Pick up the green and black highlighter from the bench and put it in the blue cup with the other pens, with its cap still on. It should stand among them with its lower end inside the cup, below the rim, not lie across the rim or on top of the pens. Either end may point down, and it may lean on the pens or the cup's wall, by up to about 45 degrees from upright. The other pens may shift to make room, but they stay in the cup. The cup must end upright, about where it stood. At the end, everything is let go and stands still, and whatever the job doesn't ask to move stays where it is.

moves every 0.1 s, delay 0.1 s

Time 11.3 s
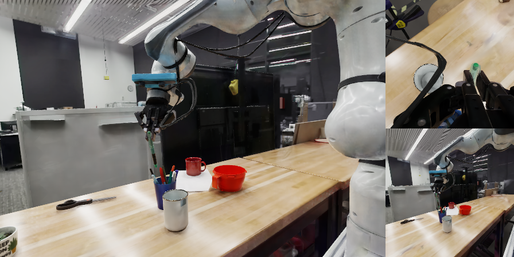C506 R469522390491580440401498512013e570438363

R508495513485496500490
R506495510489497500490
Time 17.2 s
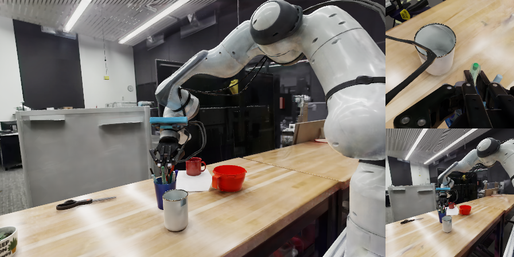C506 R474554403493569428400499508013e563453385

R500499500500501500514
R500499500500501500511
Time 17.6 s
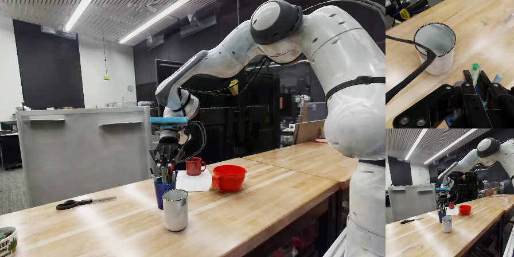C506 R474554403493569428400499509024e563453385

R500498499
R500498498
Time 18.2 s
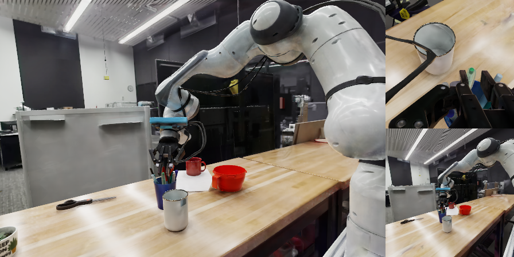C506 R474554403493569428400499508024e563453385

R500498499
R501493500
R501488501
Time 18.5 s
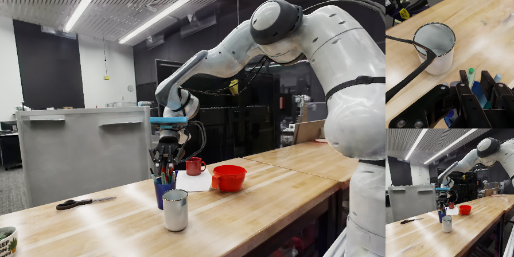C506 R474554403493569428400499508024e563453385

R501476505
R502466508
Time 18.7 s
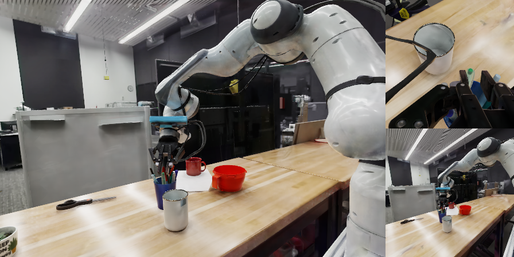C506 R474552403493570428400498508024e563452384

R503459514
R503457519
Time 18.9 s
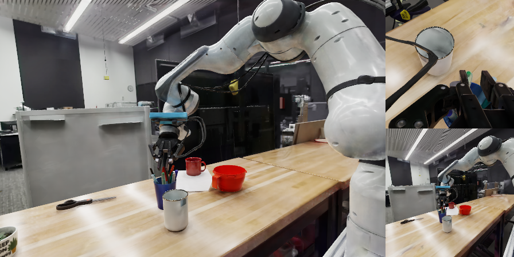C506 R474547404493570429400498507024e564451383

R503462521498502498500
R502469520498502498500
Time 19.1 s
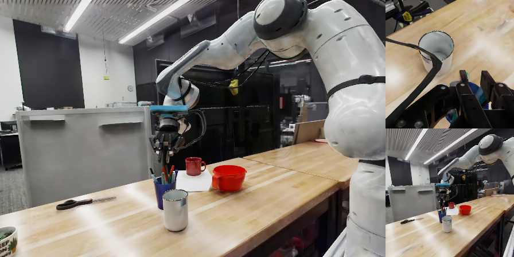C506 R474541407493570429400497507024e565450383

R501479516497502498500
R501486512497501498500
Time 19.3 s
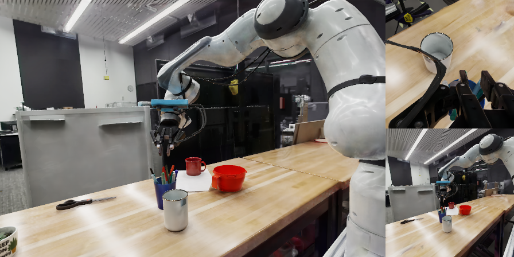C506 R474537410492570429400497508024e565450382

R501492508497501498500
R500496506497501498500
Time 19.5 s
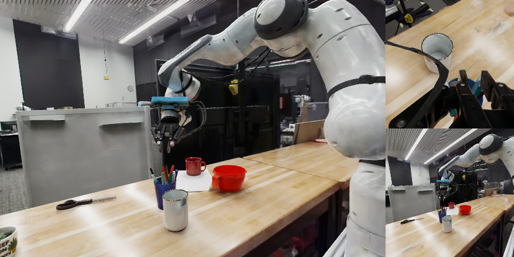C506 R475535410492570429400497508024e565450383

R500498505497501498500
R500499505497501498500
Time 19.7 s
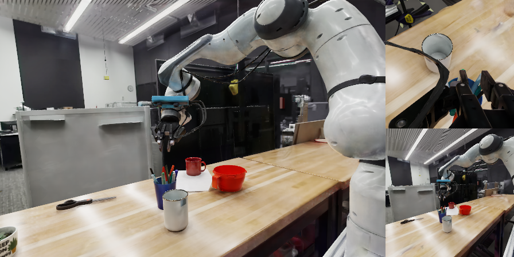C506 R475535411492570429400497508024e565450383

R500500505497501498500
R500500504497501498500
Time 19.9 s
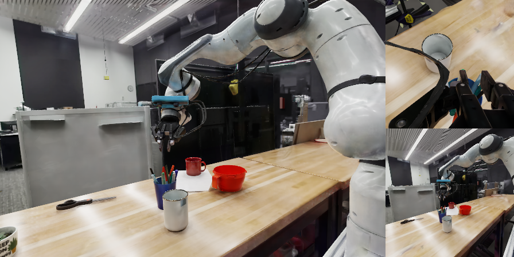C506 R475535411493570429400497508024e565450383

R500501504497501498500
R499501504
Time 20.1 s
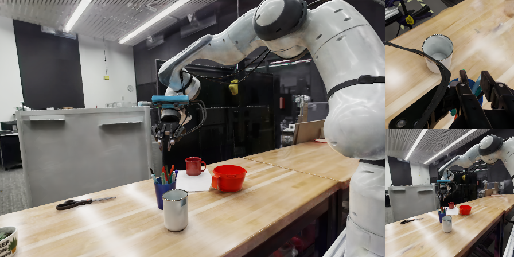C506 R475535411493569428400498508024e565451384

R499501502
hold
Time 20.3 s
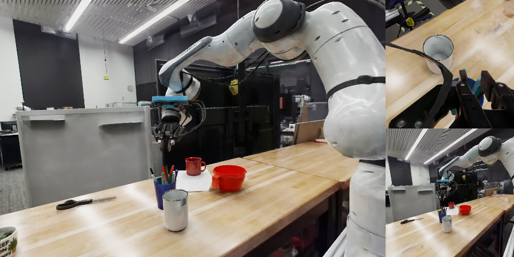C506 R475535412493568427400499509024e565452385

hold
hold
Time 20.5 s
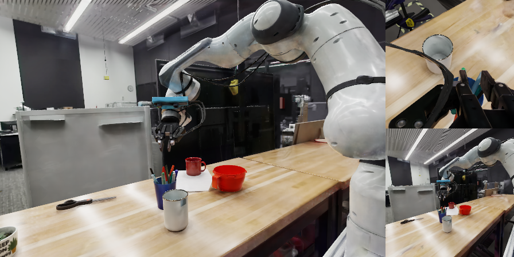C506 R475535412493568427400499509024e564452385

hold
hold
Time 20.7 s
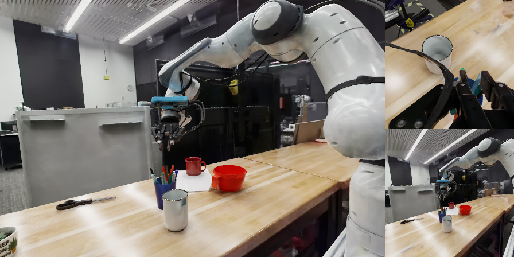C506 R474535412493568427400499509024e564452385

hold
R502501501
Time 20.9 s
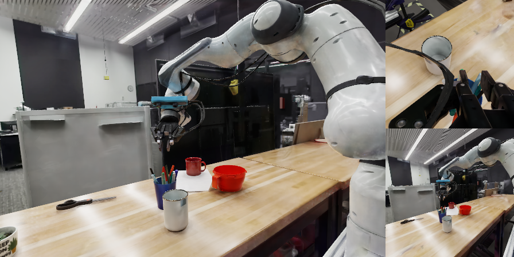C506 R474535412493568427400499509024e564452385

R502500501
hold
hold
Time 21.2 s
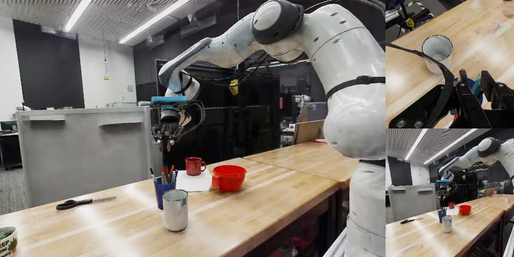C506 R474535412493568427400499509024e564452385

hold
hold
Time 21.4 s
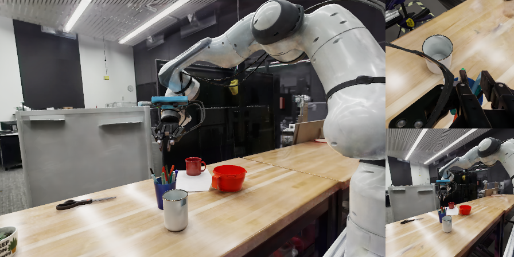C506 R475535412493568427400499509024e564452385

hold
hold
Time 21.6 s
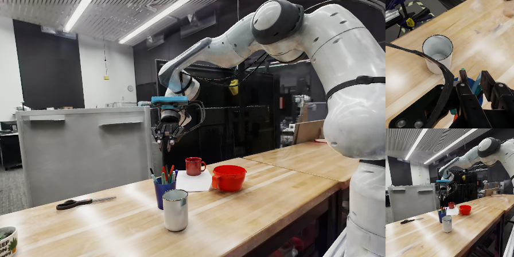C506 R474535412493568427400499509024e564452385

hold
hold
